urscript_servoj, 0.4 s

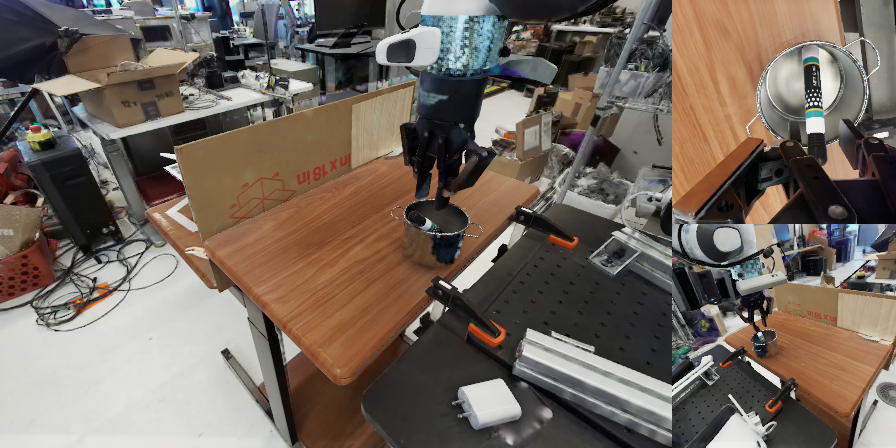R joints 19 3 -7 -152 1 155 -68, 418 88 109, 0 1 -100, -98 19 0, 34. Camera 199 449 347, 63 -52 -58, -65 -76 -2
servoj([0.3357, 0.0533, -0.1299, -2.6444, 0.0211, 2.6991, -1.1917])
rq_move(156)

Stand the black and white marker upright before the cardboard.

servoj([0.3347, 0.1553, -0.1246, -2.6503, 0.0650, 2.8061, -1.1933])
